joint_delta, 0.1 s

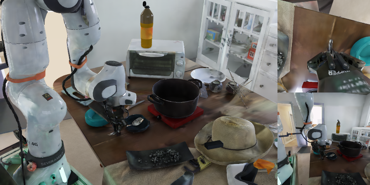R joints -2 3 1 -168 -1 172 6, 329 -1 20, -1 0 -100, 11 99 0, 15. Camera -273 -697 763, 63 59 -50, 68 -73 0

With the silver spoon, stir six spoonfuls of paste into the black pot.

R499444503492509453494485
